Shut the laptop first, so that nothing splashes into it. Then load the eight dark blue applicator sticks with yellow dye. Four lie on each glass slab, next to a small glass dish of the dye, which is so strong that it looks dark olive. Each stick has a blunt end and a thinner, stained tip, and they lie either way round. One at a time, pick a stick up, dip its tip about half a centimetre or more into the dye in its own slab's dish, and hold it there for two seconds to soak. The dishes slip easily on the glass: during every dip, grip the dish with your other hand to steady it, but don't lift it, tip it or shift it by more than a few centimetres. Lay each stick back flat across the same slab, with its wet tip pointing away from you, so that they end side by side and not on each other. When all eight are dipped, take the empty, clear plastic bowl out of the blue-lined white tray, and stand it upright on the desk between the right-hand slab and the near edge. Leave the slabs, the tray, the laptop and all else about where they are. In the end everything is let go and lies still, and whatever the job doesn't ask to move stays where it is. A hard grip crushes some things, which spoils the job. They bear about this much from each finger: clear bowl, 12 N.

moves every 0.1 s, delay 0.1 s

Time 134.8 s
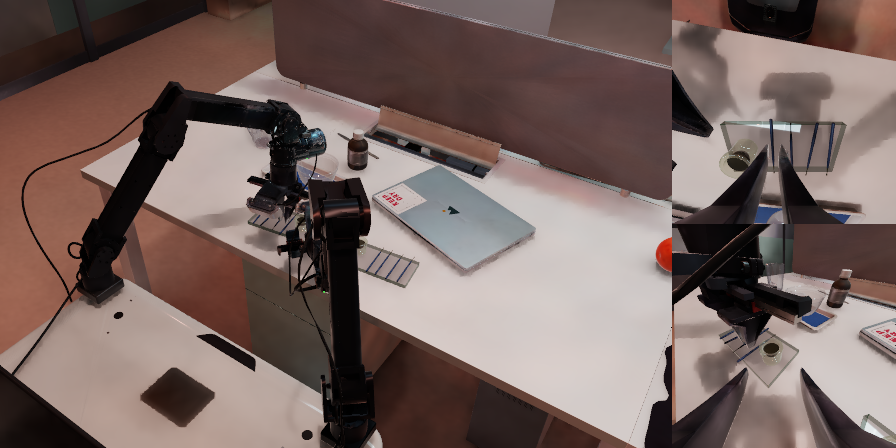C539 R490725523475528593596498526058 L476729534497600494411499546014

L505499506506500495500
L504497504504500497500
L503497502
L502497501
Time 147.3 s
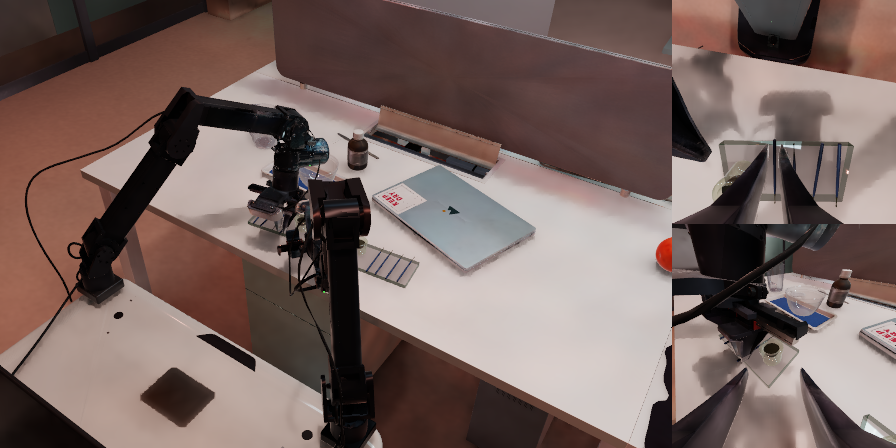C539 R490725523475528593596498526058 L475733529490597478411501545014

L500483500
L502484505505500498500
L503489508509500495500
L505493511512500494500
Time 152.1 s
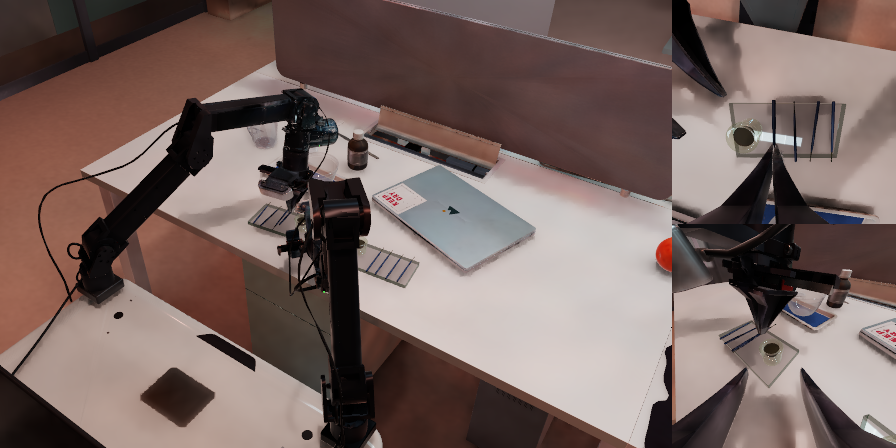C539 R490725523475528593596498526058 L480726539490597479411501545003

L499499498
L499499498
hold
hold
hold
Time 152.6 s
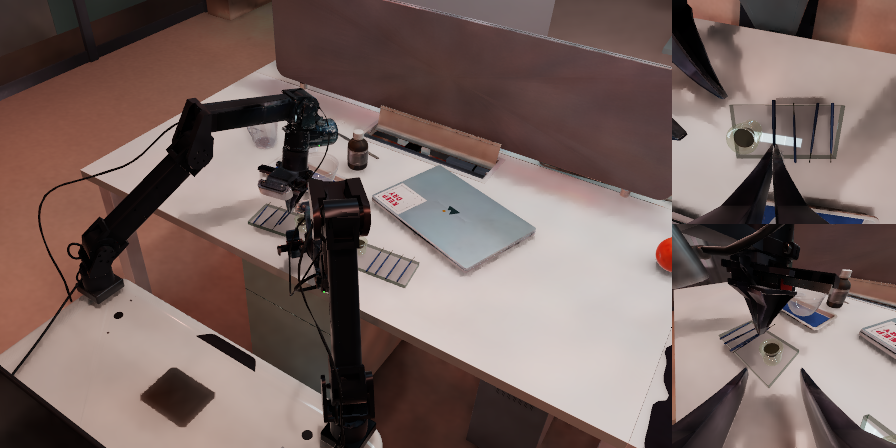C539 R490725523475528593596498526058 L480726539489597478411501545003

L500509501
L500519502
L501520503
L502517503
L502509503
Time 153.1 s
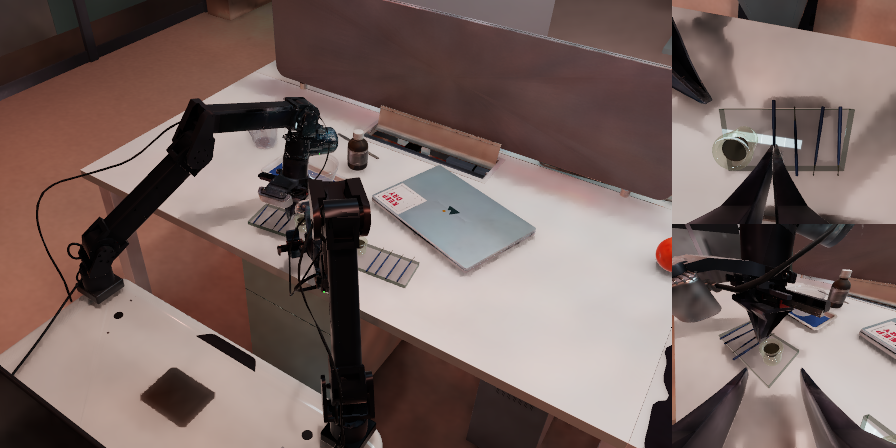C539 R490725523475528593596498526058 L480732538489597477411500545003

L501503503
L500501502501499499514
L501501502501499499512
L501501503501499499508
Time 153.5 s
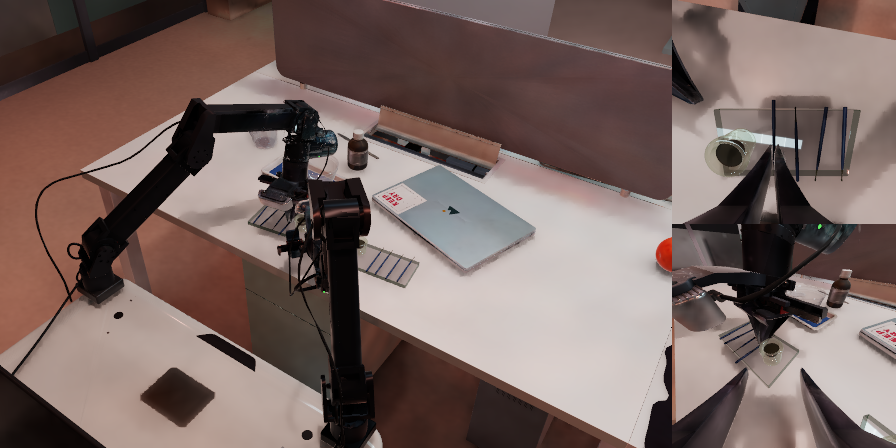C539 R490725523475528593596498526058 L480733538489597477411501545009

L499501504
L500501503
L500501502
L500488502
L500476501503500499500
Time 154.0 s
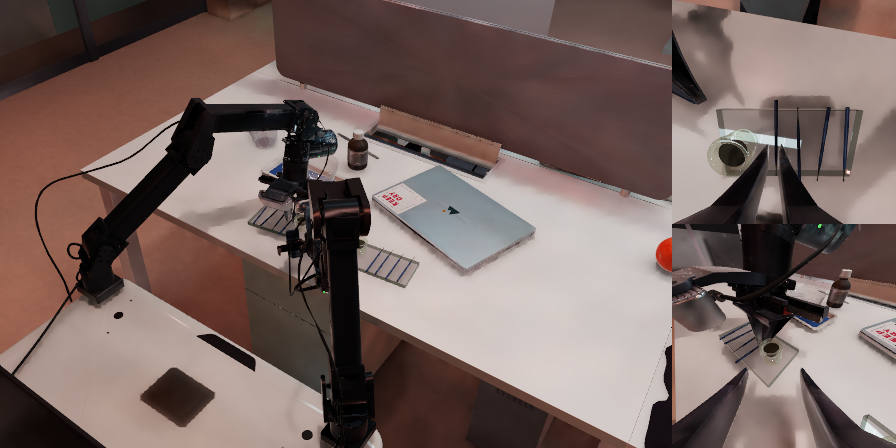C539 R490725523475528593596498526058 L480733539490597478411501545013

L498480496507500497500
L496490492509500495500
L501497494509500494500
L503500496509499494500
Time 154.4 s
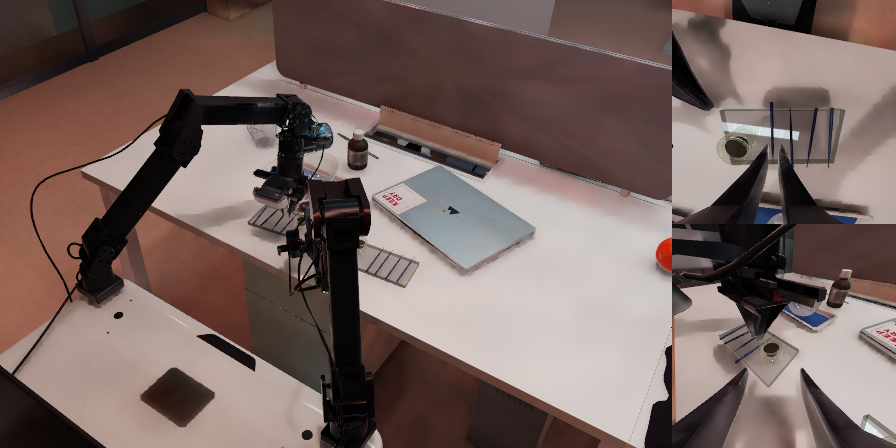C539 R490725523475528593596498526058 L478728537493599486411500546013

L501500496510499494500
L501500496510500494500
L503499497508500494500
L503498499505500496500
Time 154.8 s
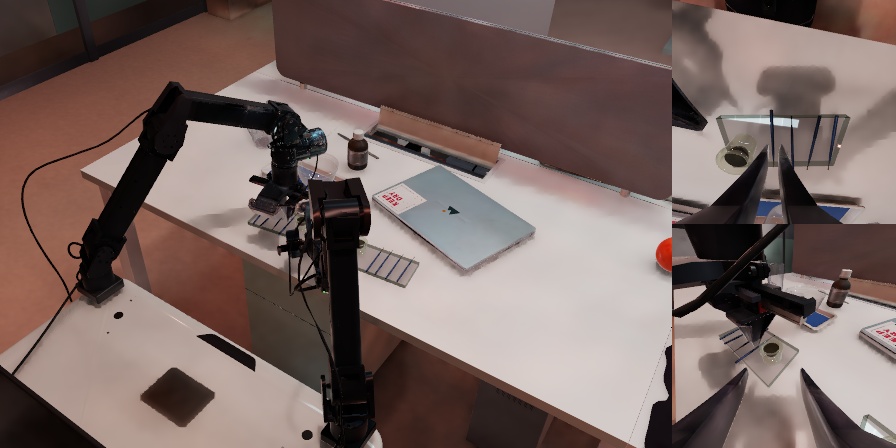C539 R490725523475528593596498526058 L477730536498600498411499546013

L503497500502499498500
L502496500
L501496499
L501496499
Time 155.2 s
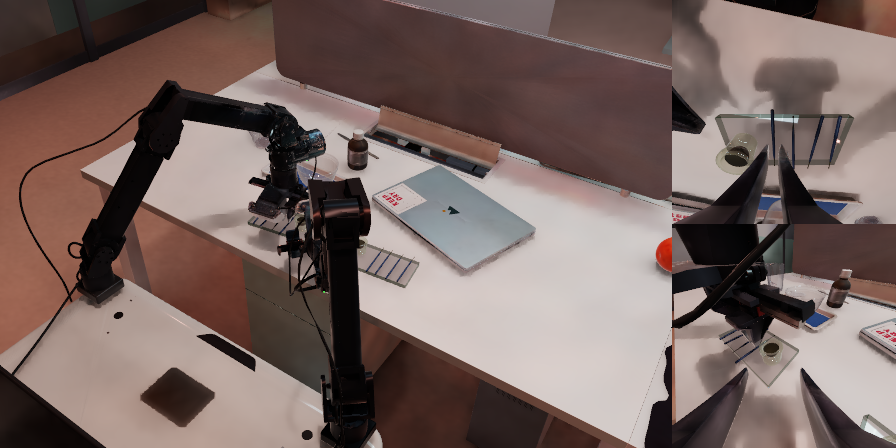C539 R490725523475528593596498526058 L478730536500600502411499545013

L501496499
L501497498
L500498498
hold
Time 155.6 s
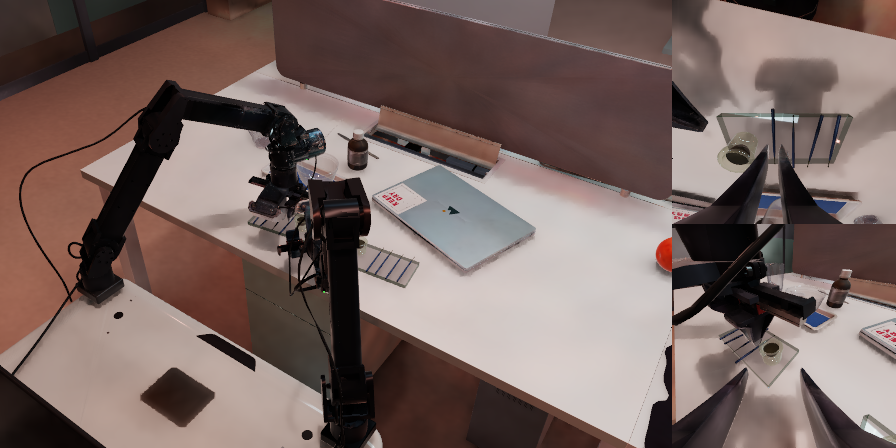C539 R490725523475528593596498526058 L478729536500600502411500545013

hold
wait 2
L497501493492501503500
L494502486485501507500
L491505482482501509500
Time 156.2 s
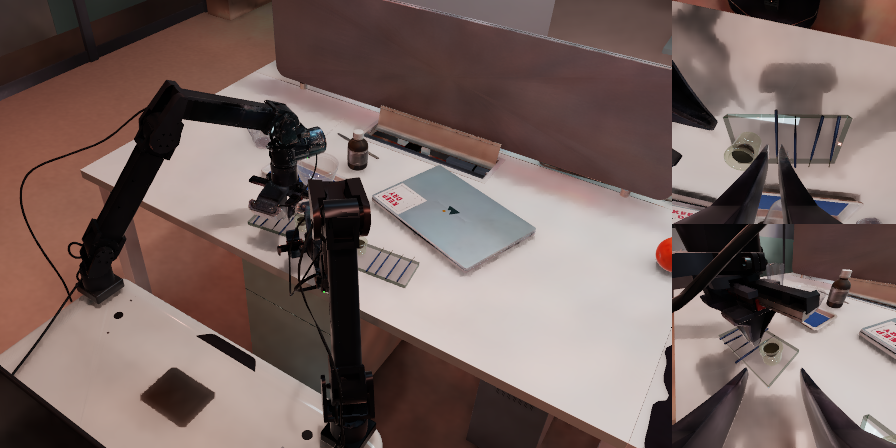C539 R490725523475528593596498526058 L478728534499600497411501545013

L488506482482501510500
L492504489488501507500
L496502494494501503500
L498506498
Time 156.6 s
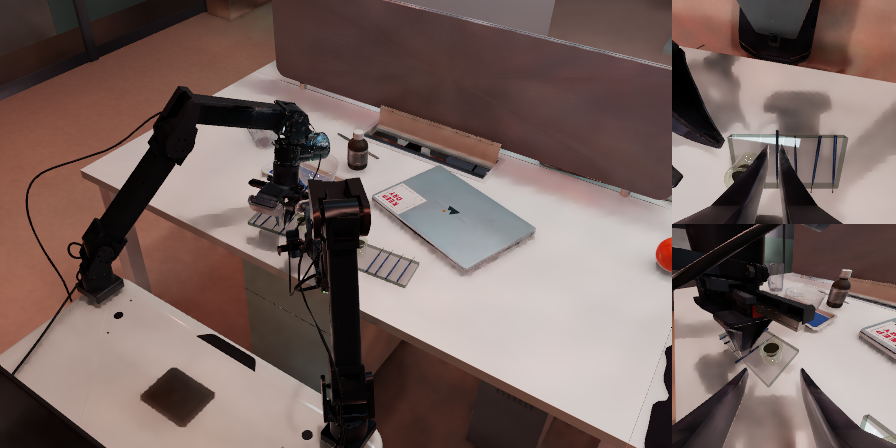C539 R490725523475528593596498526058 L476729530490597479411501545013

L499511499
L499515500
L500516500
L500511500
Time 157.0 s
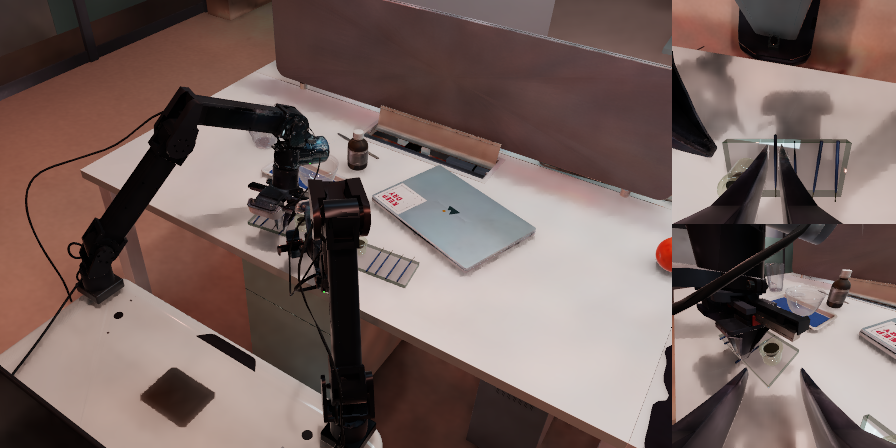C539 R490725523475528593596498526058 L475732529490597478411501545013

L500506500
L500505500500500501487
L500505500500500501487
L500505500
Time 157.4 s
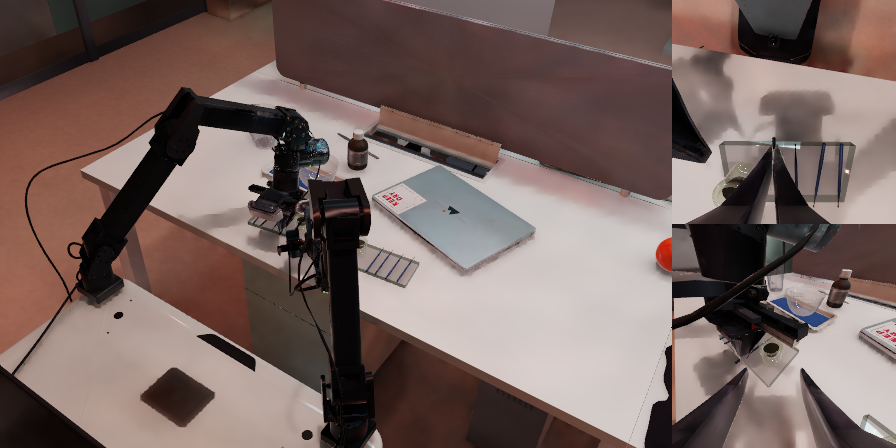C539 R490725523475528593596498526058 L475733529490597478411501545003

L499505500
L499505500
L500505500
L500504500
L499504500
L499496500
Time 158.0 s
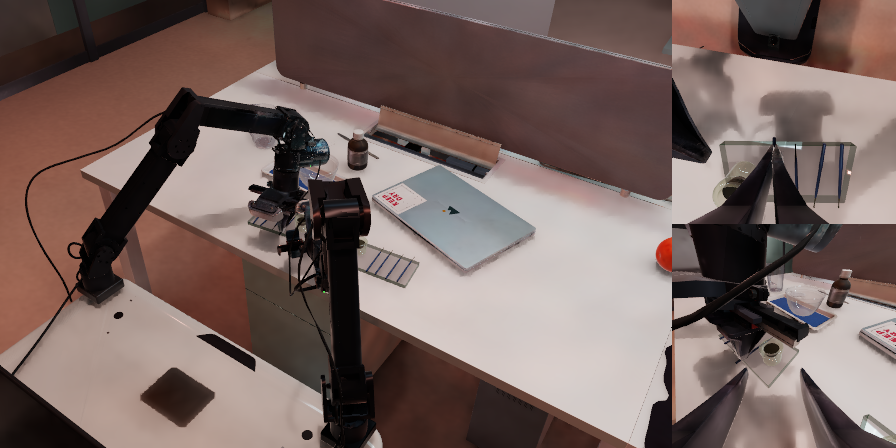C539 R490725523475528593596498526058 L475733529490597478411501545002

L500487500
L499480500
L498474500
L497481500
L497488500
